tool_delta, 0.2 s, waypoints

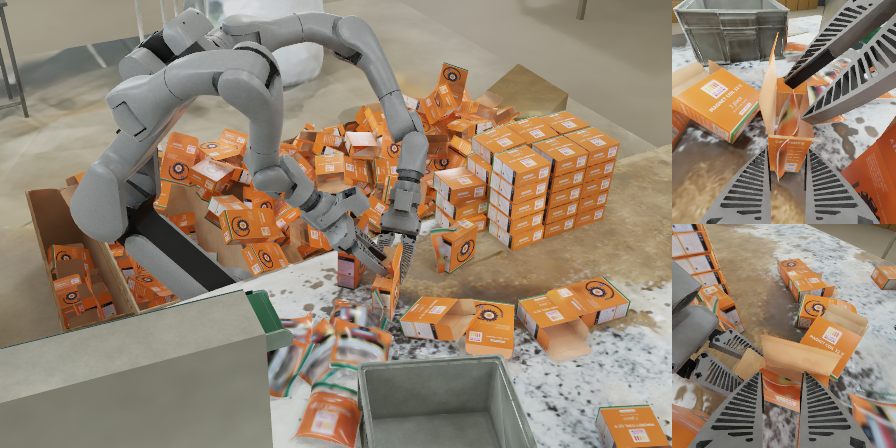R 108 1140 1504, 67 74 4, 5 0 -100, 51. L 133 1212 1546, -20 67 -71, -98 -7 21, 48. Camera 1270, 0 56 83, 100 0 0

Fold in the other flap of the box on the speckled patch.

R514497493508501491499 L500500500500500500499
